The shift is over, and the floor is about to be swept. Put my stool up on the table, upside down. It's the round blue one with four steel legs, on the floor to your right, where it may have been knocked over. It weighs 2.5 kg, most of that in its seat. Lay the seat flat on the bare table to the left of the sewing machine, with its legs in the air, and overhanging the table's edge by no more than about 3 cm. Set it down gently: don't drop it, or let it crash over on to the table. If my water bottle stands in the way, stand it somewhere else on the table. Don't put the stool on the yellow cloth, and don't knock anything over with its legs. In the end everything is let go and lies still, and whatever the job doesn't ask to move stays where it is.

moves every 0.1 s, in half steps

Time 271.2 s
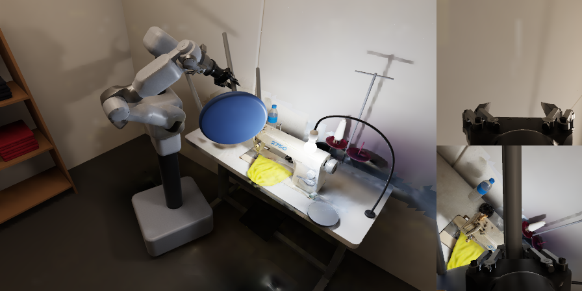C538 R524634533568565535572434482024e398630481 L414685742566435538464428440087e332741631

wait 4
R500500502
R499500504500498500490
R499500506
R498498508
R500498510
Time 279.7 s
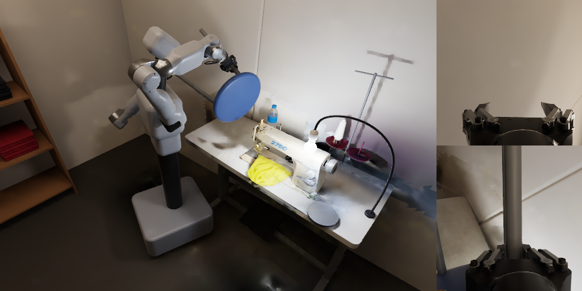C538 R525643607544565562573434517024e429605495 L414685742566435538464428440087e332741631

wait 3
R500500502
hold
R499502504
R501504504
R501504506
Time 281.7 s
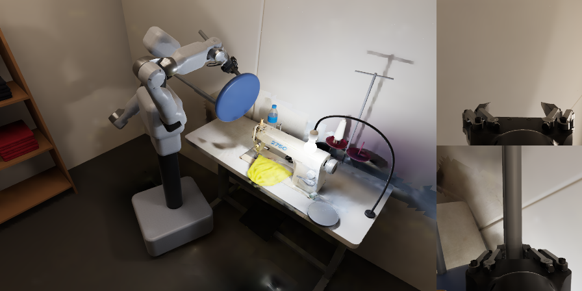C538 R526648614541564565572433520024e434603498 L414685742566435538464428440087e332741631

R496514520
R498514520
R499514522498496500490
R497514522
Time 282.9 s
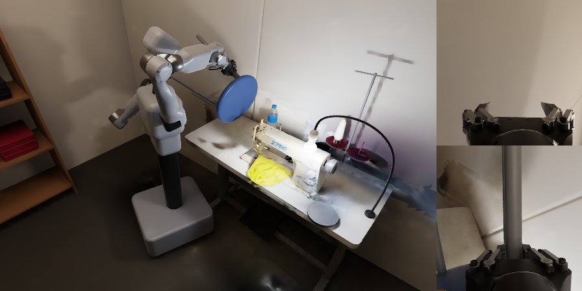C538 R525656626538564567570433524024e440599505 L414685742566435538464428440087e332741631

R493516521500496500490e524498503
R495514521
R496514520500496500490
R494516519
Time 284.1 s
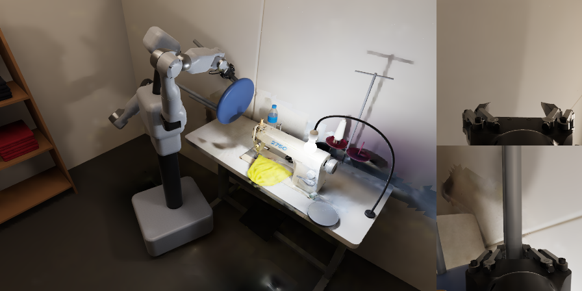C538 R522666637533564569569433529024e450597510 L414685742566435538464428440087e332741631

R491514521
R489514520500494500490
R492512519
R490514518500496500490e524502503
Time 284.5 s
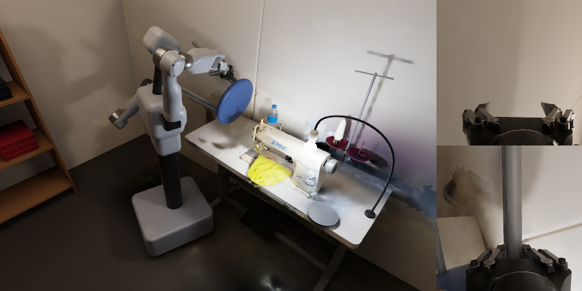C538 R521669641531564570568433531024e452597513 L414685742566435538464428440087e332741631

R487516520500494500490e526502502
R488516518
R490514518500494500490
R489514520
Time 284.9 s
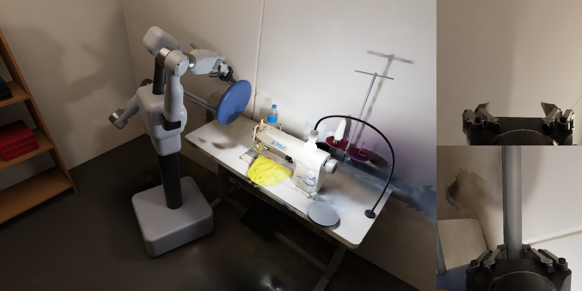C538 R520672644529565571567434533024e456597514 L414685742566435538464428440087e332741631

R487514520500494498490
R487512520e524504503
R487514520500494500490e526504502
R486516517500494502490
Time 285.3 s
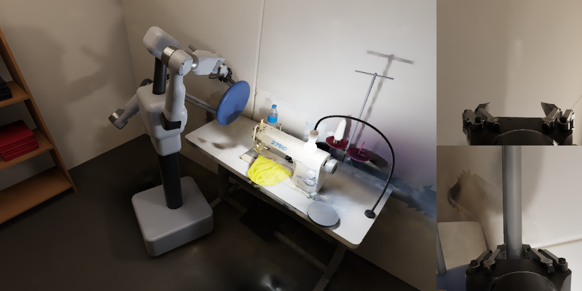C538 R518676647527564571566433535024e460597517 L414685742566435538464428440087e332741631

R486514517500494500490
R487510520502494498490
R487512520502494498490
R486516517500494500490
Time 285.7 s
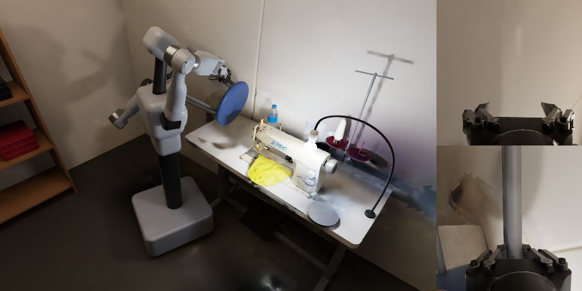C538 R517678651526564573565433536024e462597519 L414685742566435538464428440087e332741631

R484518517500494500490e528506504
R484514519500492500490e532508503
R486512519500494500490
R486510517500494500490
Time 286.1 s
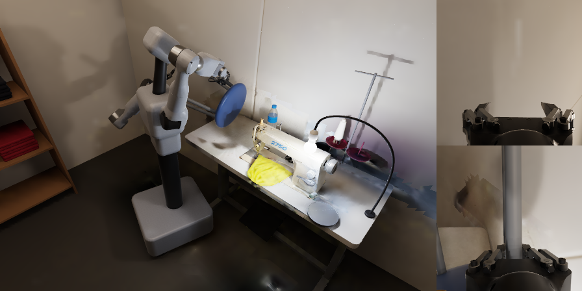C538 R514683654523565573564434539024e467598521 L414685742566435538464428440087e332741631

R487508520502494500490
R487506520502492498490e526508504
R487508520502492498490e528508504
R490506518
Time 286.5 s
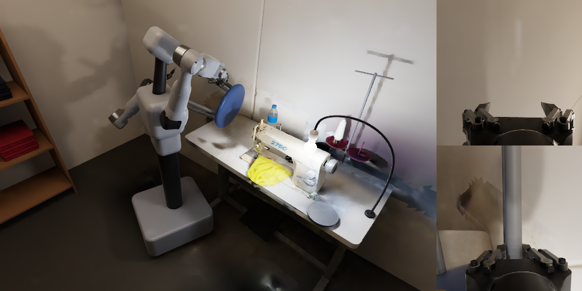C538 R512686657520565574562434541024e470599523 L414685742566435538464428440087e332741631

R490504518502496500490
R488504518502494500490
R486504515502492500490e524508501
R490502516502494498490e527510500
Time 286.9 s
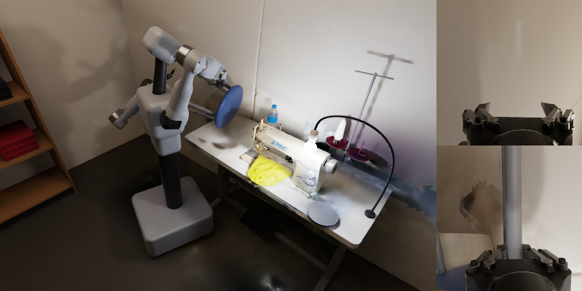C538 R510689659517565574561434544024e473599525 L414685742566435538464428440087e332741631

R493498515
R495494511
R494494509502496498490
R494498509
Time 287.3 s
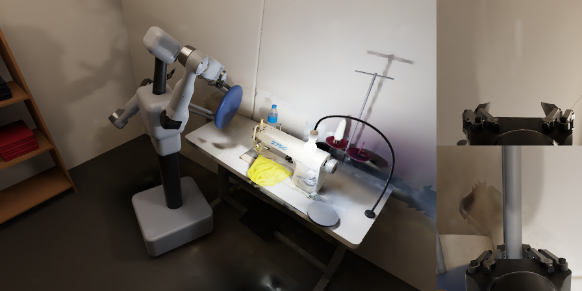C538 R510690660517564575561434544024e476600526 L414685742566435538464428440087e332741631

R494496509e519508496
R494494511502496500490e522510495
R494494511
R494494509
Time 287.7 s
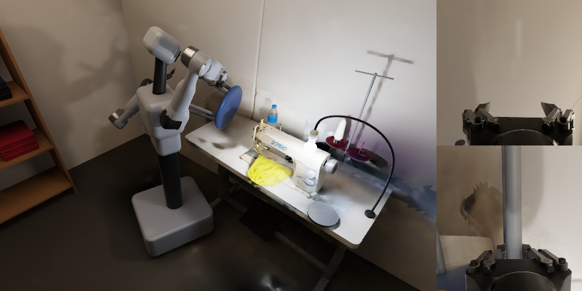C538 R509691661516565575560434544024e478601526 L414685742566435538464428440087e332741631

R492494508500496498490
R492494508
R492492508e515508495
R494492507e516508491
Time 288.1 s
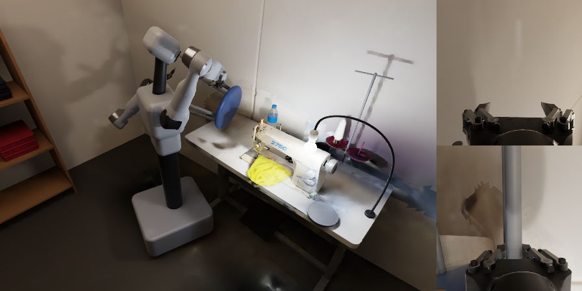C538 R509692662515565574559434546024e479601527 L414685742566435538464428440087e332741631

R497490505
R497490503
R497488503
R497490503
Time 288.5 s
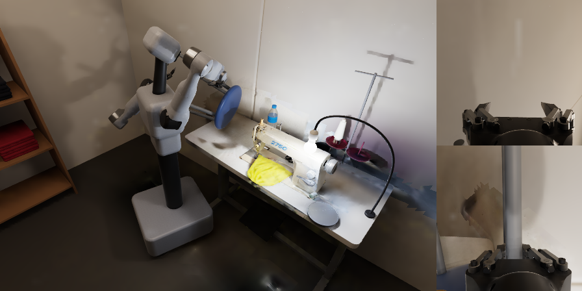C538 R508691662515565575559433545024e480602526 L414685742566435538464428440087e332741631

R498494502
R498496502
hold
hold
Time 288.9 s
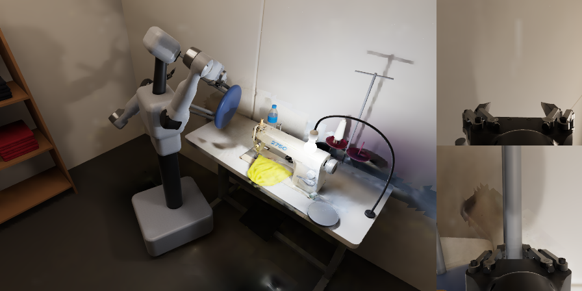C538 R508691663515564575559433545024e480602526 L414685742566435538464428440087e332741631

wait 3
R500502500
hold
R500504500
R500506500
R500508500e513508497
R500510500e515508497
R498512500
R496512499
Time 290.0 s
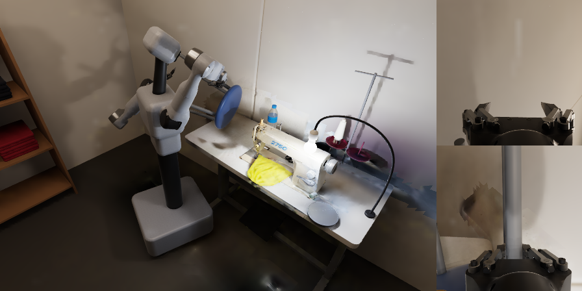C538 R509691663515564575559433545024e482603526 L414685742566435538464428440087e332741631

R496512499
R496512499
R495512497
R495512497
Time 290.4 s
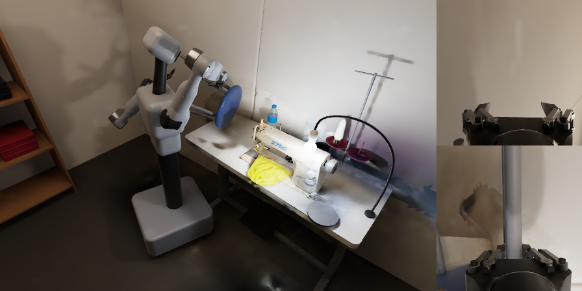C538 R509691663515564575559433545024e482603526 L414685742566435538464428440087e332741631

R495512497
R496512499
R498512500
R496512499
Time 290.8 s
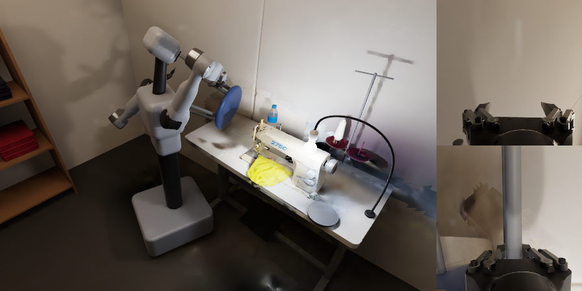C538 R509692663515564575559433545024e482603526 L414685742566435538464428440087e332741631

R497512497
R497512497e511506498
R497514497
R494512499
R494510499
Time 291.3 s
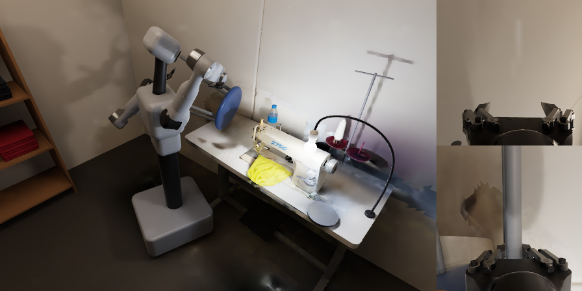C538 R509693662515564575559433545024e484604526 L414685742566435538464428440087e332741631

R496508499
R496508499
R496508499
R496508499
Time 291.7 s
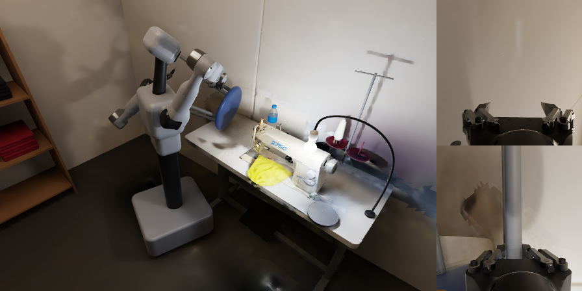C538 R509693663515564575559433545024e484604526 L414685742566435538464428440087e332741631

R496508499
R496510499
R497510497
R497510497
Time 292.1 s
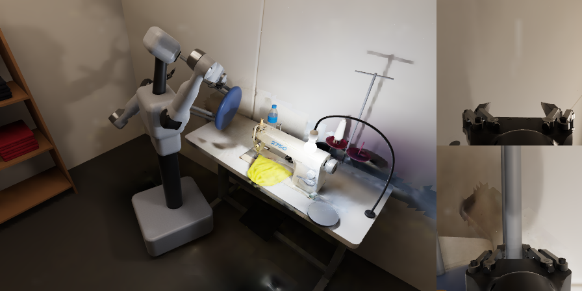C538 R509693663516563576559432544024e484604526 L414685742566435538464428440087e332741631

R497512495
R499512496
R499510496
R499510496
R499510496
R499510496
R499510496
R499508496
R499508496
R499508496
R499508496
R498508498
R498506498
R498506498
R498506498
R498506498
R498506498
R498506498
R498504498
R500504498
R500504498
R498504498
R498504498
R500504498
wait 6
R503502497502500502490
R505502495
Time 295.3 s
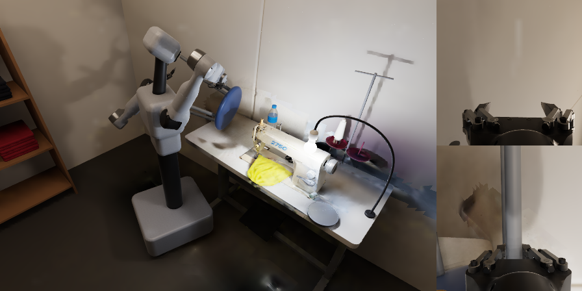C538 R509693663515563576559432544024e484604525 L414685742566435538464428440087e332741631

R505502495
R503502495500498502490
R506502493501498504490
R510502494
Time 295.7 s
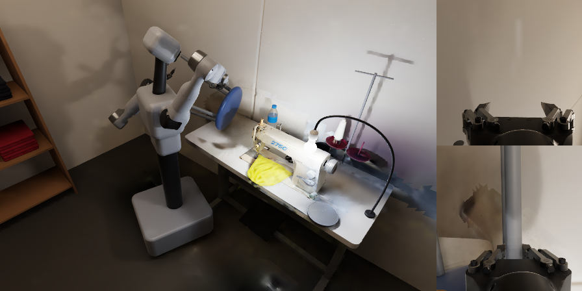C538 R510693662514562577560433544024e486605524 L414685742566435538464428440087e332741631

R510502494501500504490
R510502494501500504490
R512504490503500505490
R510504490503500505490
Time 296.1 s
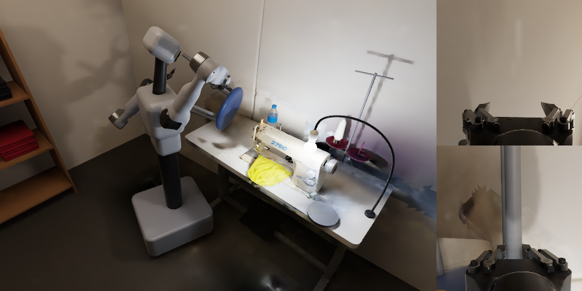C538 R512693661512561578562434542024e487607522 L414685742566435538464428440087e332741631

R512504490503500505490
R512504490503500505490
R515504489503500507490
R515506487503500507490
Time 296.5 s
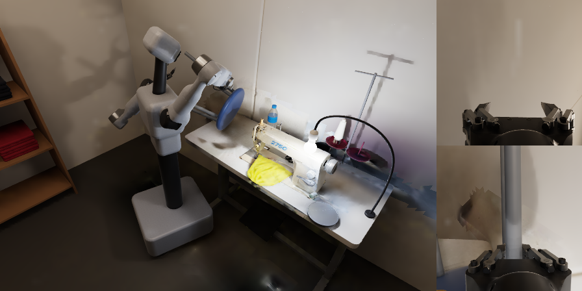C538 R515693659510559580565435540024e489609519 L414685742566435538464428440087e332741631

R518506485503500507490
R518506485503500507490
R518506485502500509490
R518508485504500509490
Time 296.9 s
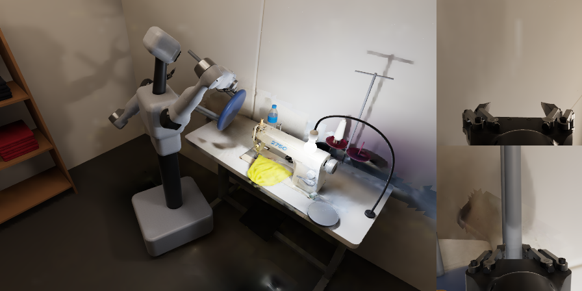C538 R519693657507557582568437538024e492612516 L414685742566435538464428440087e332741631

R518508485504498509490
R518508485504498509490e508508492
R518508485503500507490e506508493
R516510485503500507490
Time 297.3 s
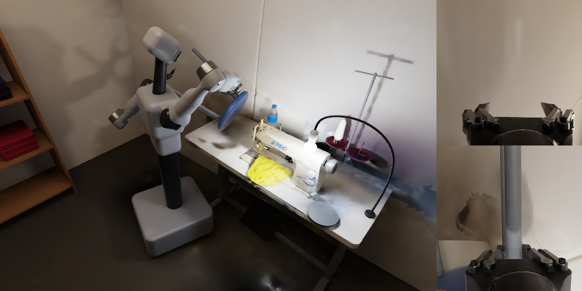C538 R523693654504555584571440536024e494614513 L414685742566435538464428440087e332741631

R516510485502498509490
R518510485504498509490
R516510485505498507490
R515510487505500507490
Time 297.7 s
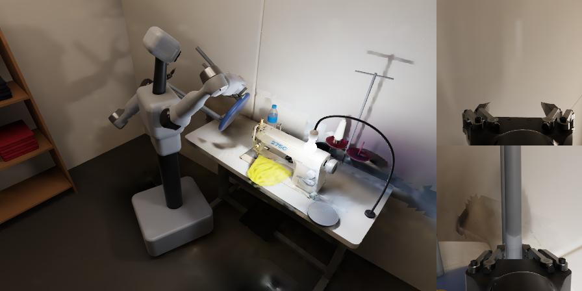C538 R527694652501552586574442534024e497618510 L414685742566435538464428440087e332741631

R515510487502500509490
R516510485502500509490
R516510485502500509490
R515510487504500509490
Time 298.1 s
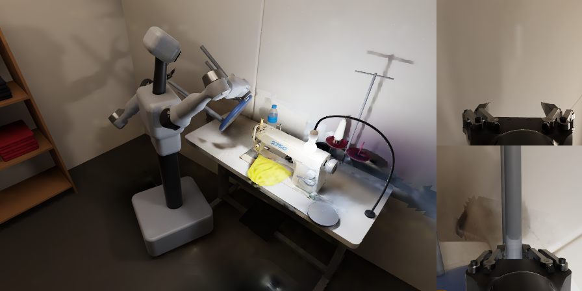C538 R531695649499550587578446532024e499621507 L414685742566435538464428440087e332741631

R513510487505500507490
R513510487505500507490e505508495
R511510486505500507490e505506497
R513510487504502509490
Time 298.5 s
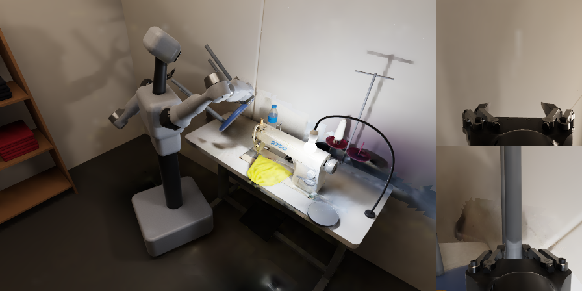C538 R535696646498546589581449529024e500623505 L414685742566435538464428440087e332741631

R512510484504502509490
R512510484505502507490
R509510486505502507490
R509510486505502507490
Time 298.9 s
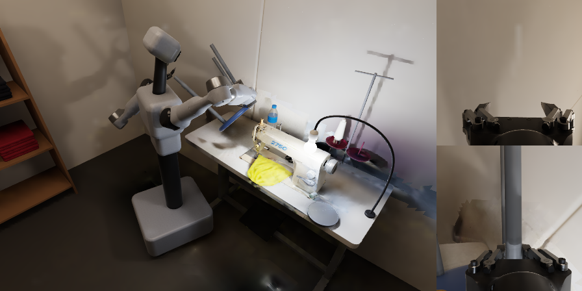C538 R538697643498543590584452524024e501626502 L414685742566435538464428440087e332741631

R508512483505502507490
R508512483505502507490
R506512483503502507490
R505510485503502507490
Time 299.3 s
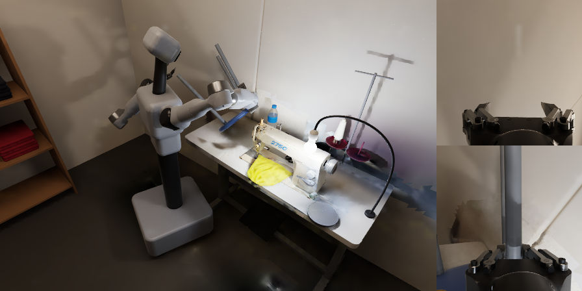C538 R542699640499540592587456520024e502629499 L414685742566435538464428440087e332741631

R503510484505502507490
R503510484505502507490
R501508486505502505490e498506491
R499508487505502505490e497504493
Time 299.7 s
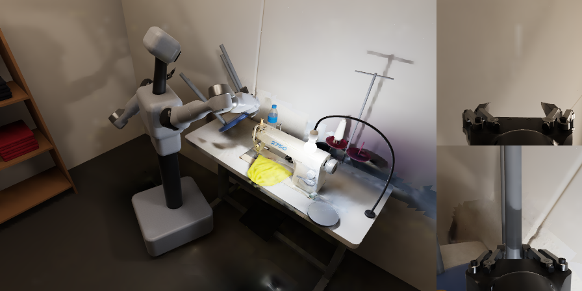C538 R545701636501537593590459515024e502632497 L414685742566435538464428440087e332741631

R496506489503502505490
R494504490503502505490
R492504492505502503490
R493502492505502503490
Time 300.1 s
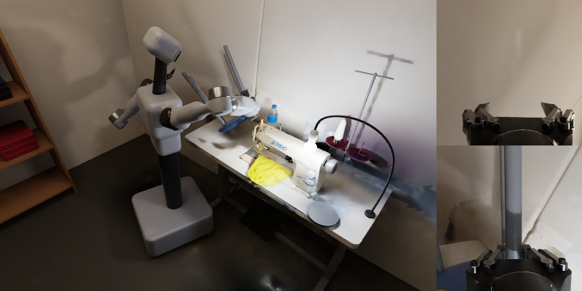C538 R546703633503535594592462511024e502633495 L414685742566435538464428440087e332741631

R493502492
R493500494503500503490
R491500494505500503490
R491498496
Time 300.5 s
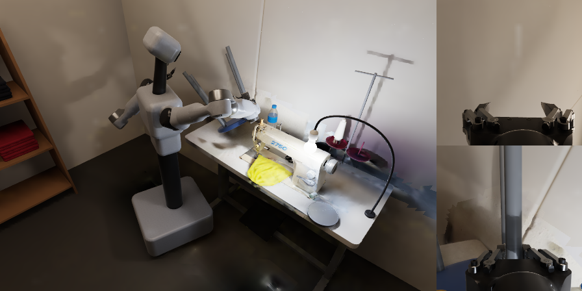C538 R547704631505534594593464508024e502635493 L414685742566435538464428440087e332741631

R492496498504500501490
R492494500
R492492500504500501490
R492492500
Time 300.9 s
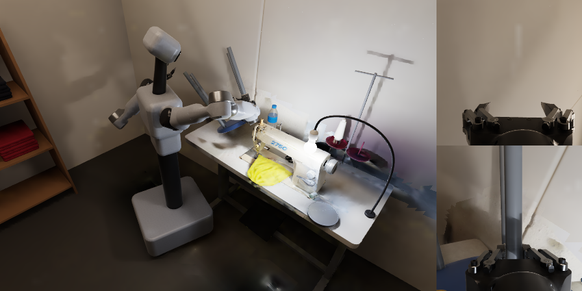C538 R547706630505533594594466507024e502636491 L414685742566435538464428440087e332741631

R494490501
R493488503504498499490
R491486502
R491486504
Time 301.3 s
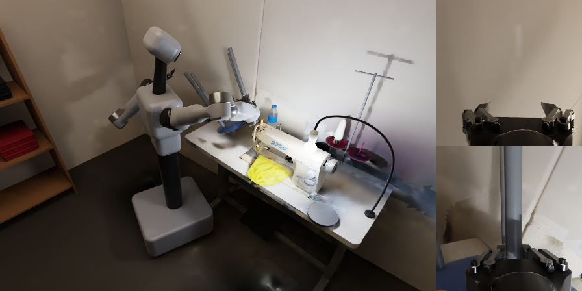C538 R548706629506533594594467506024e502637491 L414685742566435538464428440087e332741631

R490484506
R490484508
R490484508
R492486507
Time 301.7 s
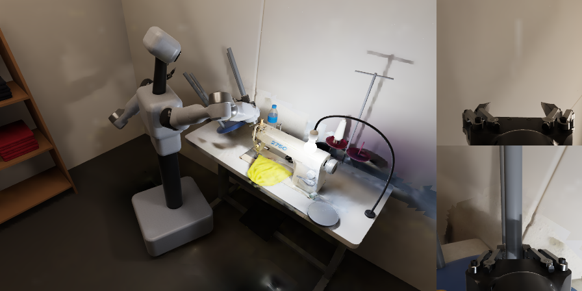C538 R547706629505533594594466507024e502637490 L414685742566435538464428440087e332741631

R497486505
R501486504
R503488503
R503490503
R504490501
R504492501
R506492501
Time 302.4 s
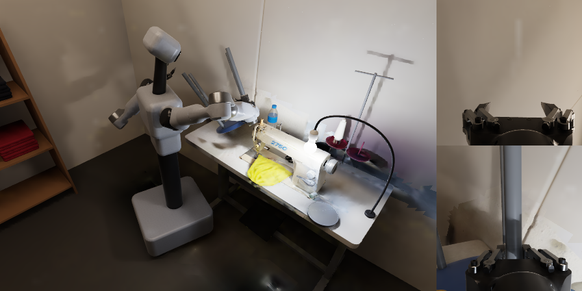C538 R546706629504532595594466508024e502637491 L414685742566435538464428440087e332741631

R506494501
R506494501
R506494499
R506496499
R506496499
R506496499
R504498499
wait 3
R502500498502502500490
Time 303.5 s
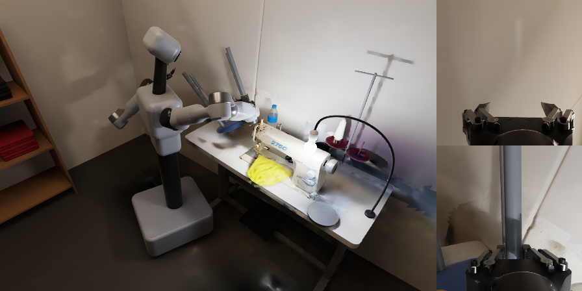C538 R546705629504532595594466507024e502637490 L414685742566435538464428440087e332741631

hold
R500502498
R497506495
R497508493502502502490
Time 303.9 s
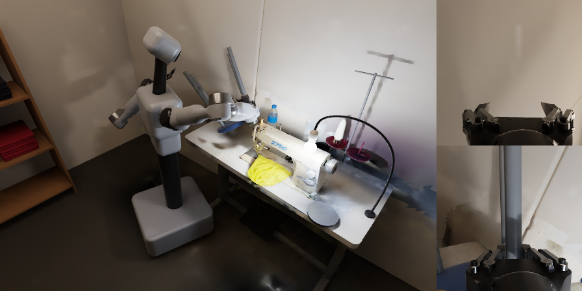C538 R547705629506530595594466505024e502637490 L414685742566435538464428440087e332741631

R500508492
R500508492501502504490
R500510492
R500510490501504504490
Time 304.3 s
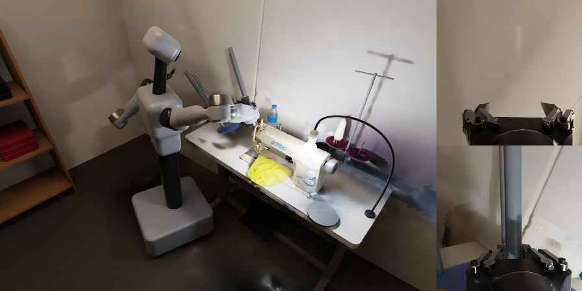C538 R548705627507529595594467503024e501639488 L414685742566435538464428440087e332741631

R500510490
R499512487501504504490
R499512485503504505490
R499514485503506505490
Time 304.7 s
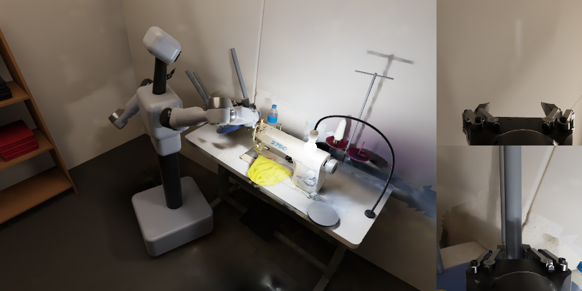C538 R548707625509528596595470500024e500641486 L414685742566435538464428440087e332741631

R497514485503506505490
R495514485501504504490
R495516485501504504490
R493518484501506504490
